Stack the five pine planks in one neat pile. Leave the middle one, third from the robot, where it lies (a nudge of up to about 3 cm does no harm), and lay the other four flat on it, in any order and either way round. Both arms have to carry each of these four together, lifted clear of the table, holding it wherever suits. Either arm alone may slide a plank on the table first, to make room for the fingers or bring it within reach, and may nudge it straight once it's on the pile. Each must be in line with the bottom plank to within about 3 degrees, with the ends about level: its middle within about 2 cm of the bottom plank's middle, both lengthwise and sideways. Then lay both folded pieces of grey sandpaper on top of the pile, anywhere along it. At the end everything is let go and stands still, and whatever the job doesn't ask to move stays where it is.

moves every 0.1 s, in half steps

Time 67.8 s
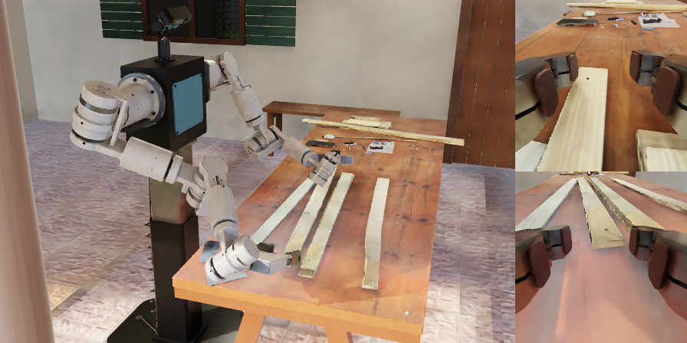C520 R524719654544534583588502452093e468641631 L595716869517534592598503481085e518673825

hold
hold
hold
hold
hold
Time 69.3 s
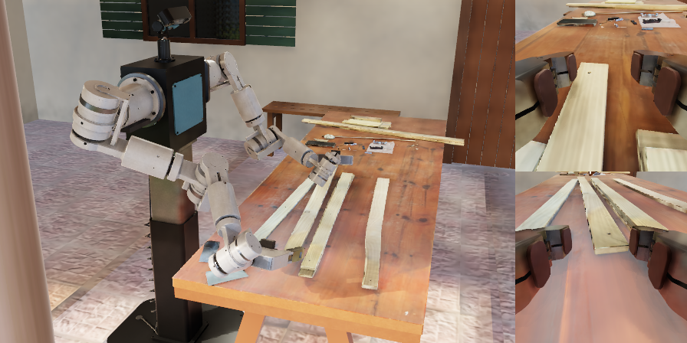C520 R525719660544534583588502452093e468641636 L595716869517534592598503481088e518673825

R481500507501498502496
R477500506
R477500508500498500500
R477502508
R479500506500498500500
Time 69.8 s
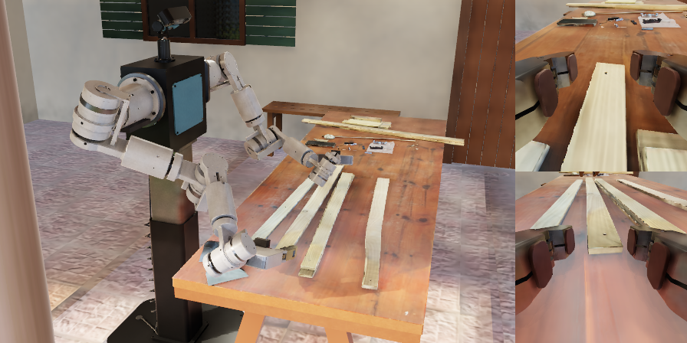C520 R520719662543534584589503454085e468641638 L595716869517534592598503481086e518673825

R479500508
R489500504500498500500
R497502503
R506500504500496500500
R512500504500494500500
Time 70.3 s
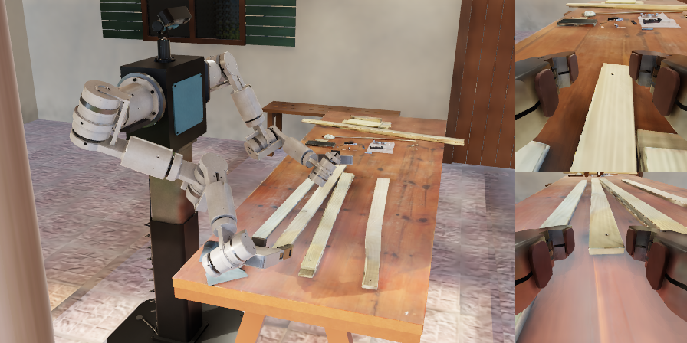C520 R518719664540533585590503456085e468642638 L595716869517534592598503481085e518673825

R514498503
R514498503
R507500502
hold
hold
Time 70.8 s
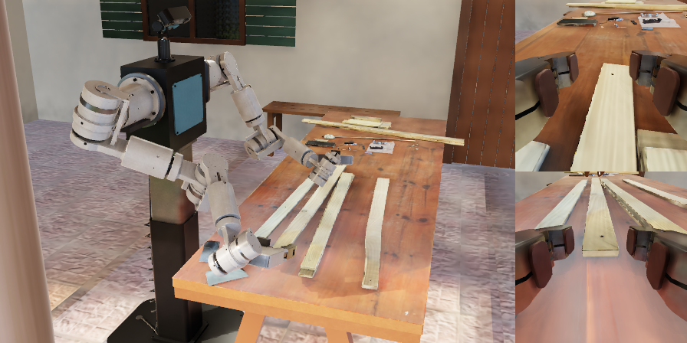C520 R520719664540534585590503457085e468641638 L595716869517534592598503481086e518673825

hold
hold
hold
hold
hold
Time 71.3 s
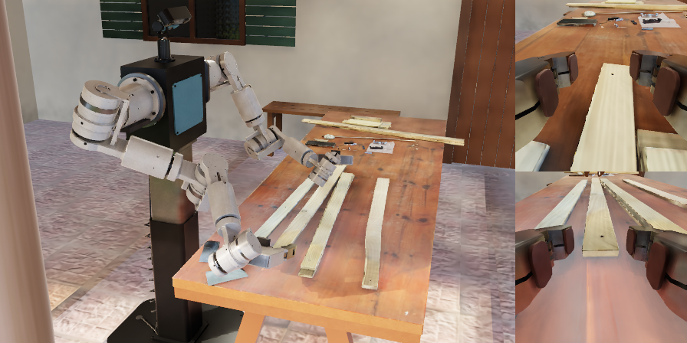C520 R520719664540534585590503457085e468641638 L595716869517534592598503481084e518673825

hold
hold
hold
hold
hold
